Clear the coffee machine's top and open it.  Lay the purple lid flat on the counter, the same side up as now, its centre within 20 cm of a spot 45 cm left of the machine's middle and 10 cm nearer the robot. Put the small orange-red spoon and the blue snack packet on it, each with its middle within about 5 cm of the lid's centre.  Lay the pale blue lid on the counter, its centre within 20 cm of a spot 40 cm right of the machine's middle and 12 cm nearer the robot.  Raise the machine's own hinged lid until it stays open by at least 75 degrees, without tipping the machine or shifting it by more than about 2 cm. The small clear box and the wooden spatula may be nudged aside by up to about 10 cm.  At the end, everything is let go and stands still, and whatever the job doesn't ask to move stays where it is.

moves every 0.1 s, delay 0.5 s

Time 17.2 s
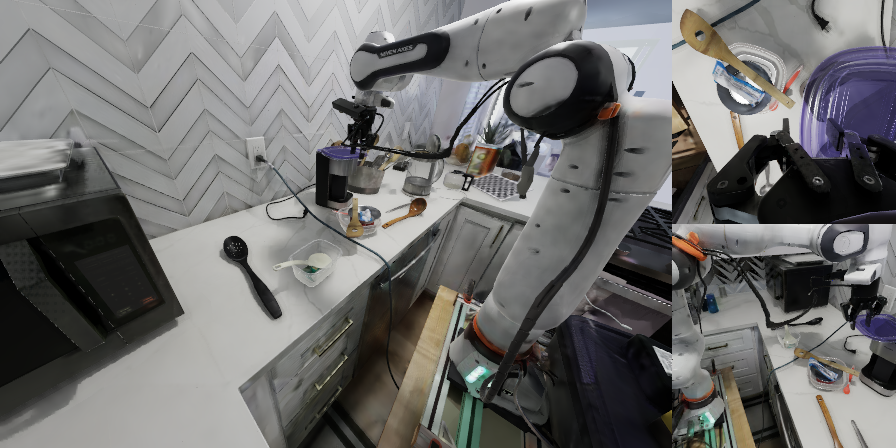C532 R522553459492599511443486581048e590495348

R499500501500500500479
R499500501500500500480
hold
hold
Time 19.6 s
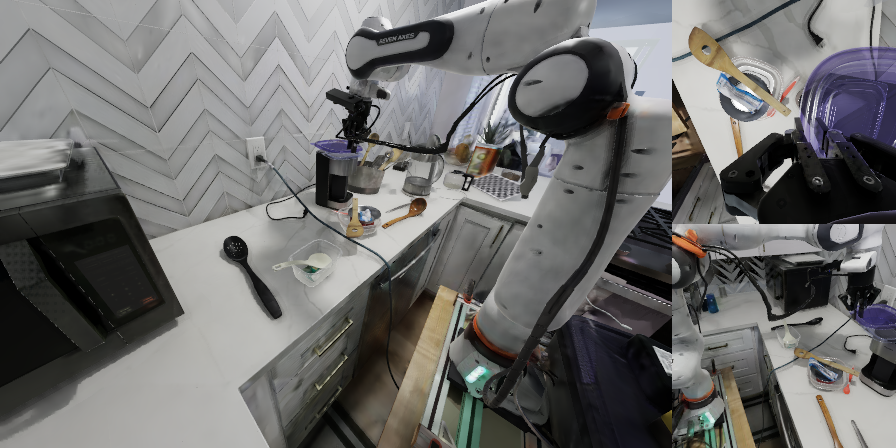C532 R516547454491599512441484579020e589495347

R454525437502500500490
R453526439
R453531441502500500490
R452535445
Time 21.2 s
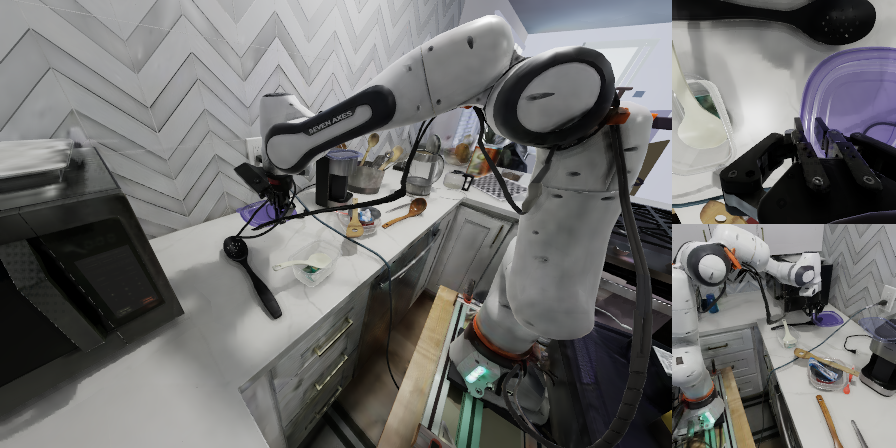C532 R460595398491599509434487574020e572500344

R507518500
R506513499
R506507499
R506503499
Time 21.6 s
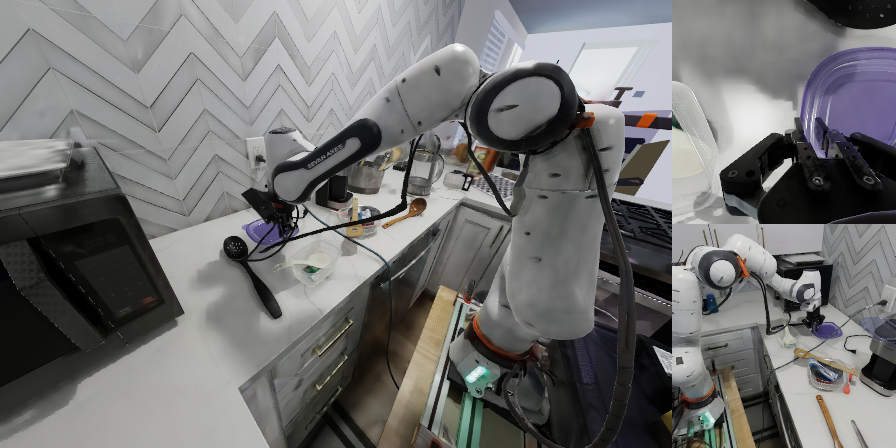C532 R461612400491599509434487574020e567503347

R506500499
R507499499
R507499498
R507498498
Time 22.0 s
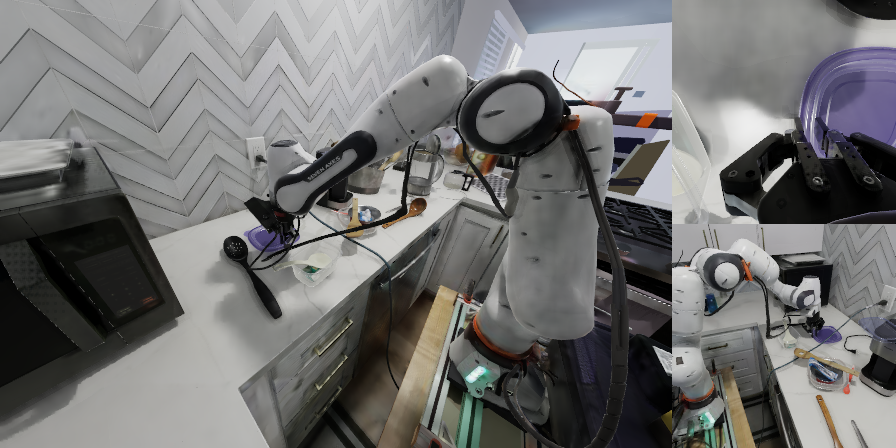C532 R461618400491599509434487574020e566504348

R507498498
R505498498
R503498499
hold
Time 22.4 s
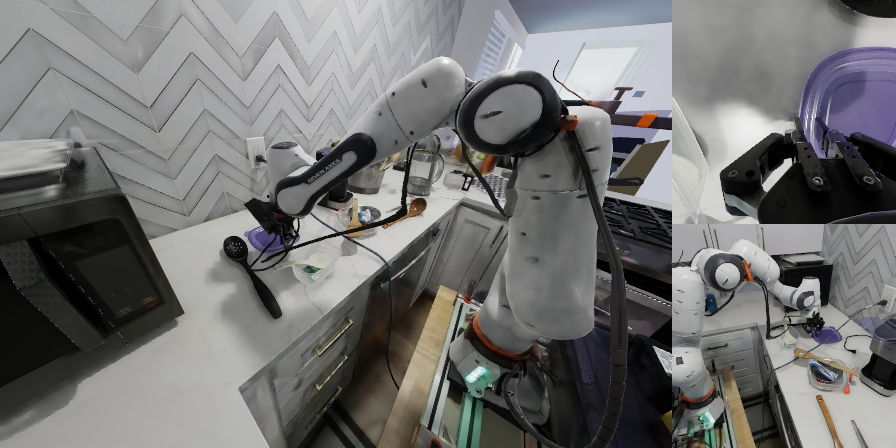C532 R461619400491599510434486574020e565504348

R498498501
R498499501
R498500501
R498500501
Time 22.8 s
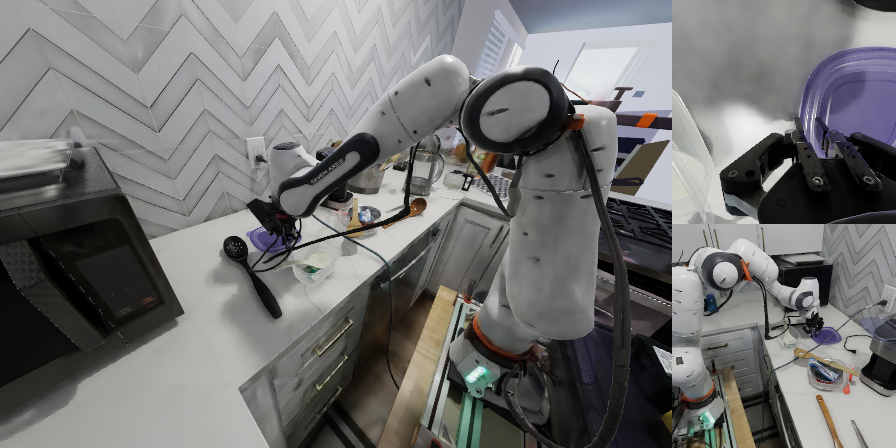C532 R463619400491599510435486575020e566504348

R498500501
hold
hold
hold
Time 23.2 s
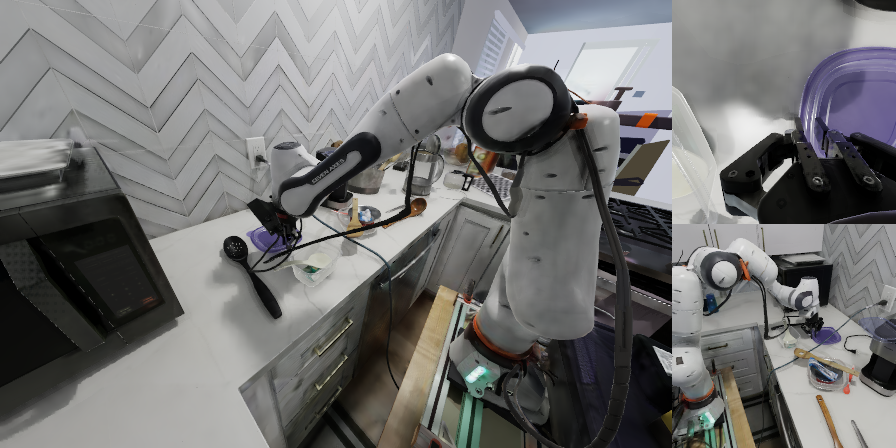C532 R463619400491599511435486575020e567503347

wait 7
R499501500500500499517
R499501500500500499517
R500502500500500499517
R500502499499500499510
R500502499
hold
hold
hold
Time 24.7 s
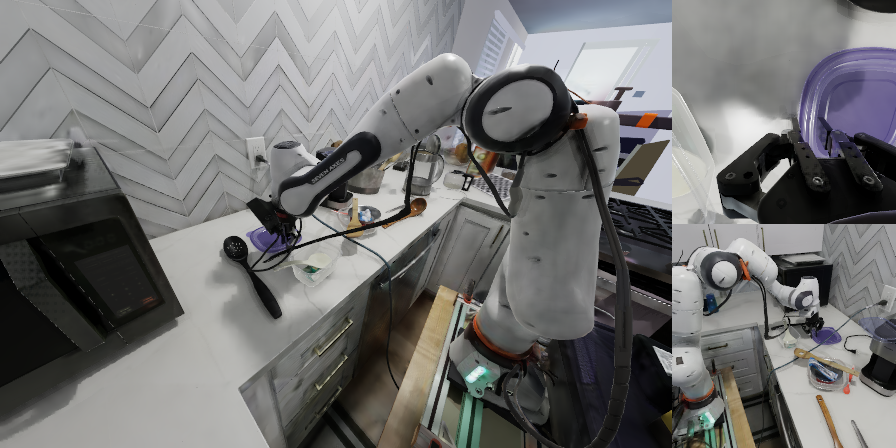C532 R463618400490599511435485575031e567503348

R501499498
R501499498
hold
hold
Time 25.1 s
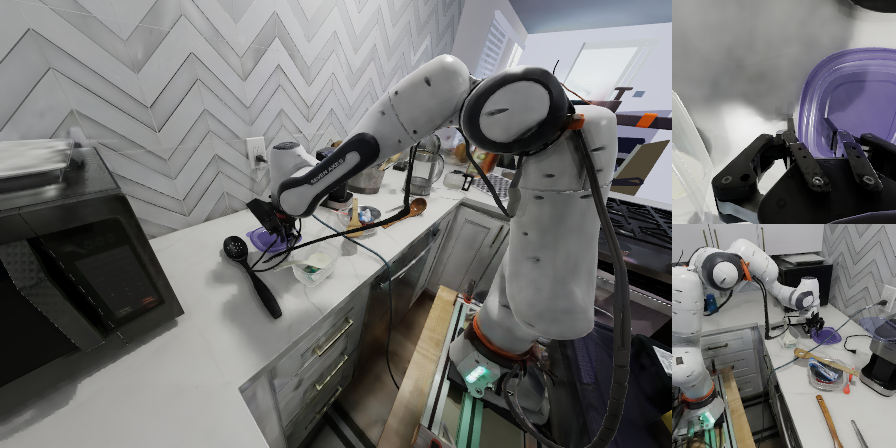C532 R463619400491599511435486575037e566504348

hold
hold
hold
hold
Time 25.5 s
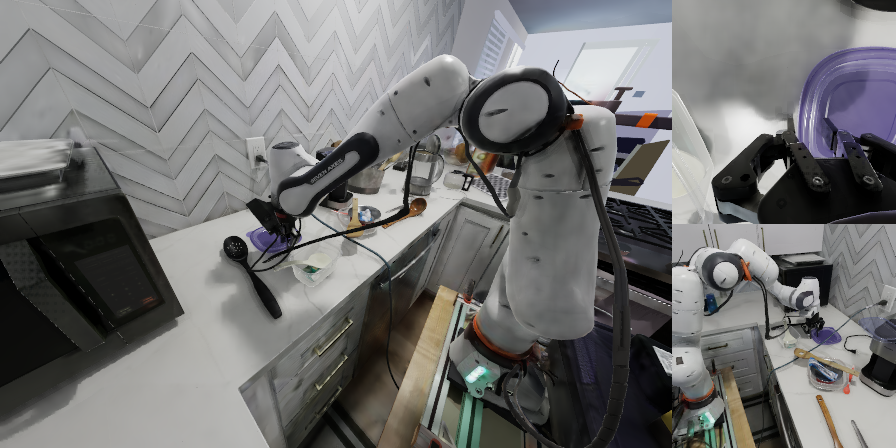C532 R463619400491599511435486575037e566504348

R501494499
R501489498
R504474498
R506460497
R512440501501500501500
R517426505501501502500
R525418513
R532416521501501502500
R540421530
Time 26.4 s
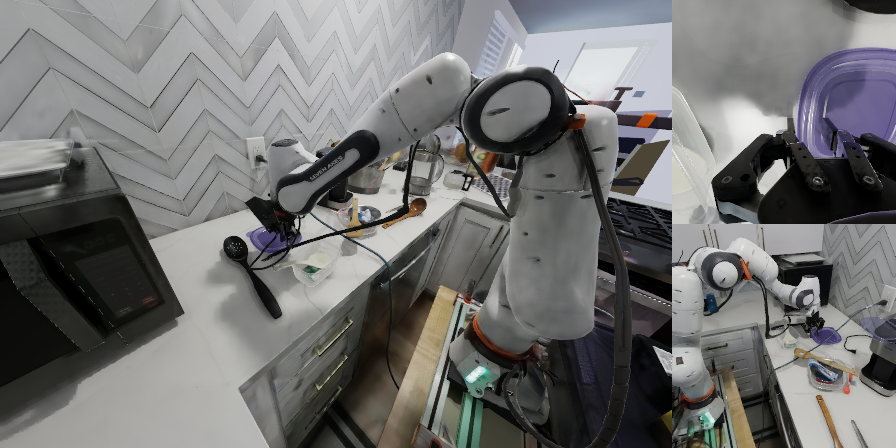C532 R463616400492599510435487575037e567503347

R544427536501501501500
R548434540501501501500
R549438543
R549442545500501502500
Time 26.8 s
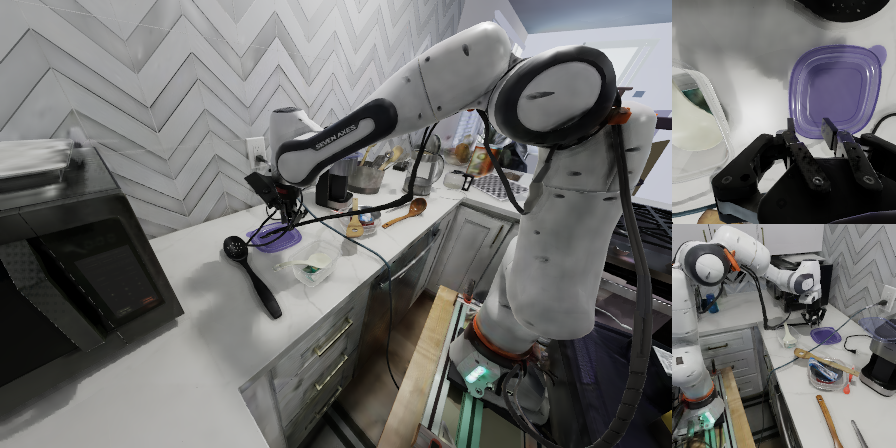C532 R465599401491599511437486576037e574499343

R550444547
R550448550501501502500
R550451554
R550459558501501501500
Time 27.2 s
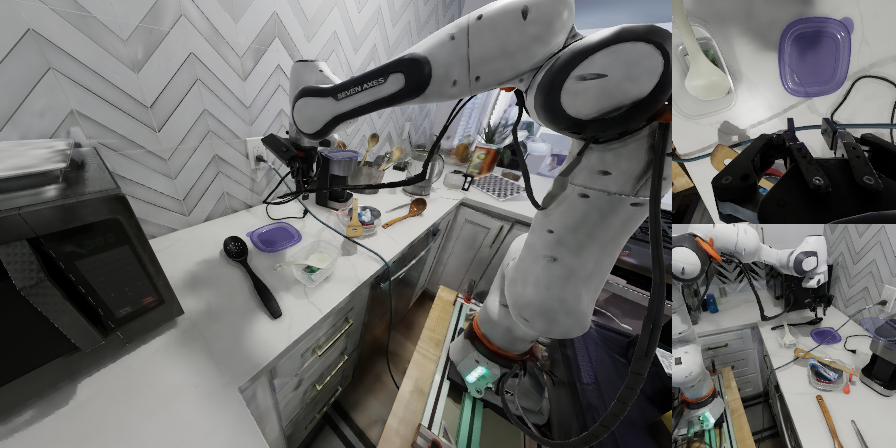C532 R478573412491599514439483578037e585494339

R550465562
R546475563500500501500
R541483564500500501500
R534490560
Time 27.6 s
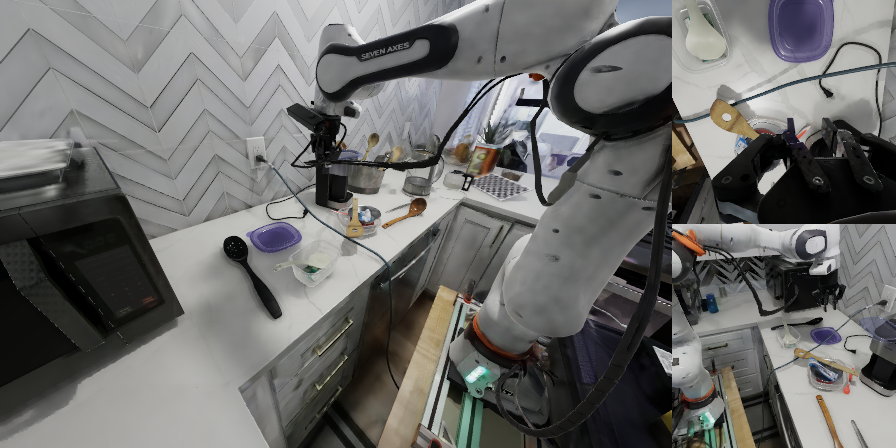C532 R493555426490598515441482579037e591492338

R528494556500500501500
R522496547
R518496540
R513497530
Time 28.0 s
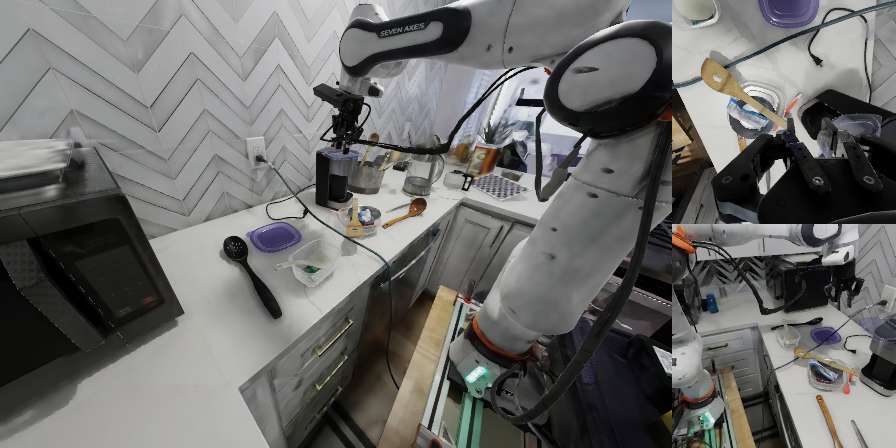C532 R507545441489598516443481580037e593492339

R509497523
R505498516
R503499512
R503500510
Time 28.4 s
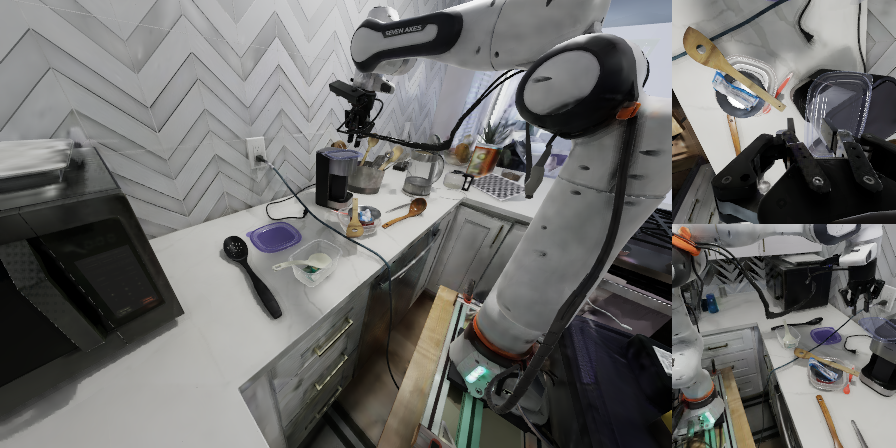C532 R518542457488598516444480580037e591494346

R503501509
R503501508
R502501505
R501500502
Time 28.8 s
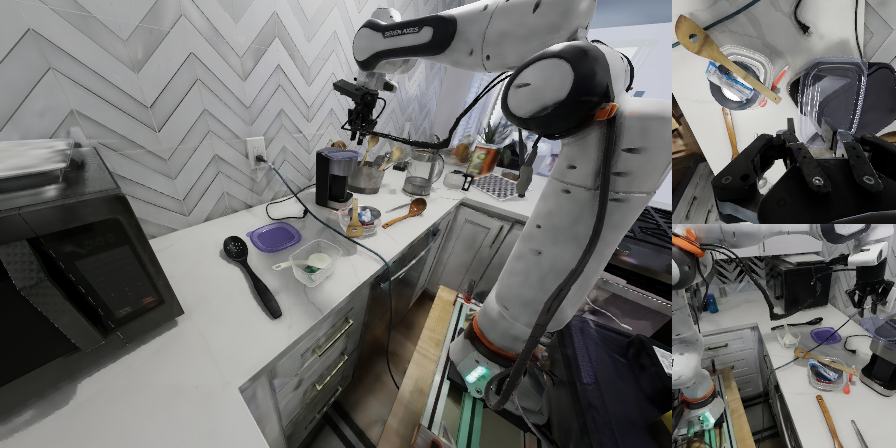C532 R521541461488598516444480580037e589495349

hold
hold
hold
hold
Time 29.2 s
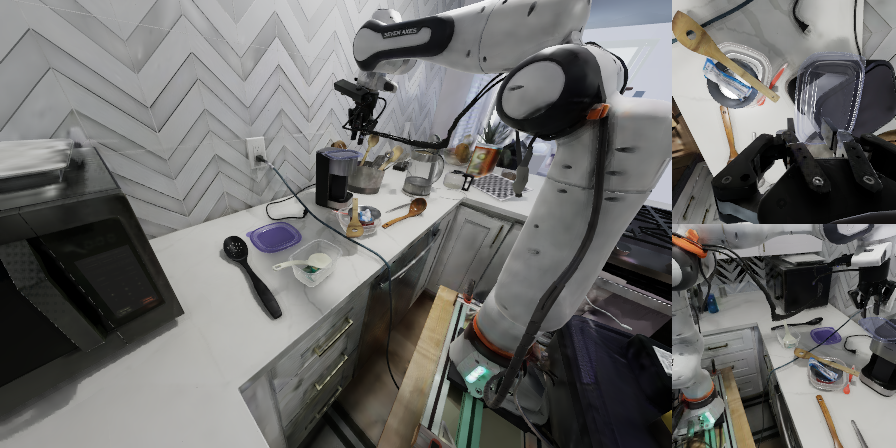C532 R521541463488598516443480580037e589496350

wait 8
R500505499
R500509500
R499519501
R499527502
R498531504
R497531506
R496528507
R496524507503500501500
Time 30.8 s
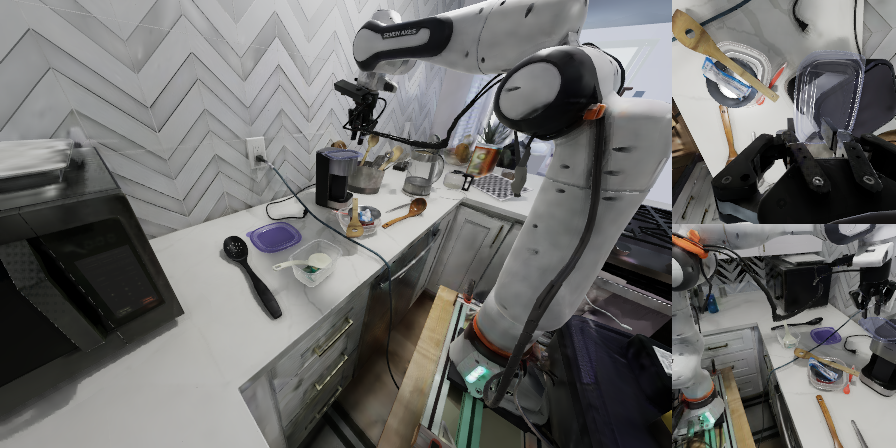C532 R521541464488598516443480580037e588496351

R495520506503500501500
R496517505503500501500
R496513505503500501500
R497510505
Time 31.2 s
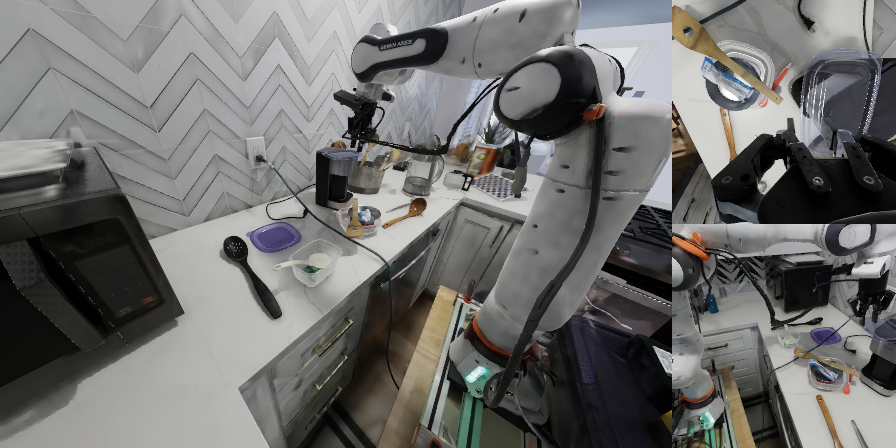C532 R521549464489598514443482580037e588496351

R497507505
R498505504
R498504504
R498504504
